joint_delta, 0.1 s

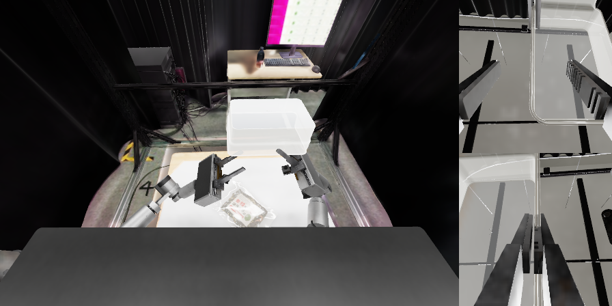R joints 115 -111 -46 -63 96 120 98, 417 -139 400, 2 74 68, -100 -4 8, 3. L joints -92 -96 123 -80 -136 65 -64, 410 -30 359, 7 -75 65, 100 3 -7, 57. Torso joints 544. Base. Head 0 52. Camera 143 -1 738, 62 1 -79, 0 -100 -1

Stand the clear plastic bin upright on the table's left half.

R500500500500500500500497 L498493507495504487498498 B500500500
